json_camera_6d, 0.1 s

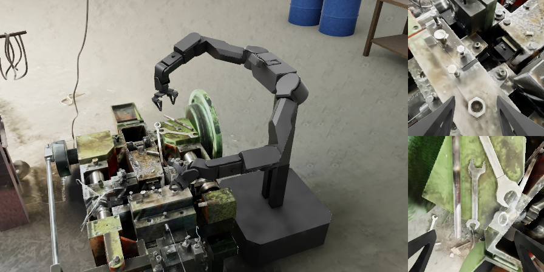R -216 -174 2081, 13 88 46, -65 43 -63, 99. L -136 217 1615, -64 49 59, 30 -54 78, 53. Camera 1155, 0 -83 -56
{"right": {"position": [-0.216, -0.174, 2.081], "rotation": [0.748, 0.222, -0.625, -0.651, 0.426, -0.628], "gripper": 0.099}, "left": {"position": [-0.136, 0.217, 1.615], "rotation": [-0.702, -0.684, -0.198, 0.305, -0.540, 0.784], "gripper": 0.053}}

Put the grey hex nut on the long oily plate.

{"right": {"position": [-0.216, -0.174, 2.081], "rotation": [0.748, 0.223, -0.625, -0.652, 0.427, -0.627], "gripper": 0.100}, "left": {"position": [-0.134, 0.220, 1.617], "rotation": [-0.715, -0.672, -0.190, 0.301, -0.542, 0.784], "gripper": 0.053}}
